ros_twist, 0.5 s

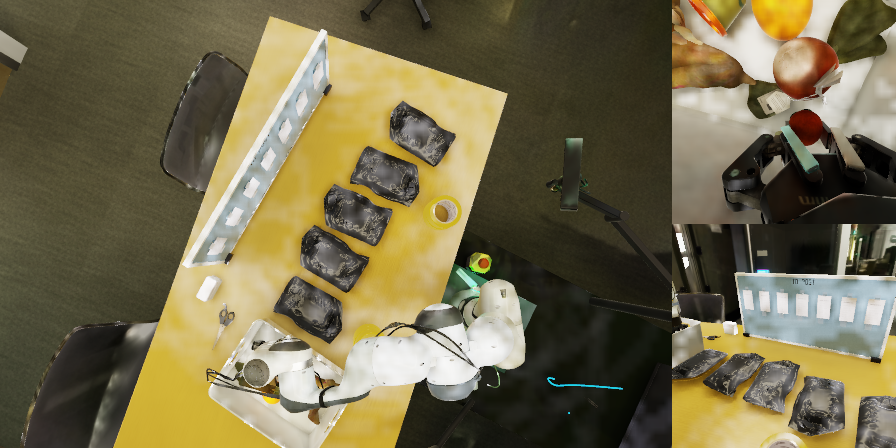R 559 406 60, -2 3 -100, 99 16 -1, 43. Camera 529 31 1432, 3 -6 -100, -89 -46 0

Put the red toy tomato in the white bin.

twist: {linear: {x: 0.000, y: 0.002, z: -0.031}, angular: {x: -0.01, y: 0.01, z: 0.00}}
gripper: {position: 0.003}
